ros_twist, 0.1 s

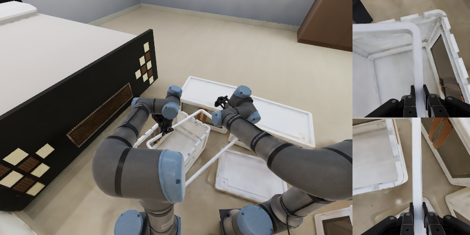R 554 -250 357, 15 11 -98, 61 -79 0, 16. L 478 136 359, -20 27 -94, 79 61 1, 16. Camera -65 66 1138, 65 -2 -76, -3 -100 0

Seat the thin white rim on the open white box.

right_twist: {linear: {x: 0.032, y: 0.047, z: 0.000}, angular: {x: 0.00, y: 0.00, z: 0.06}}
right_gripper: {position: 0.000}
left_twist: {linear: {x: 0.009, y: 0.044, z: -0.001}, angular: {x: 0.00, y: 0.00, z: 0.06}}
left_gripper: {position: 0.000}
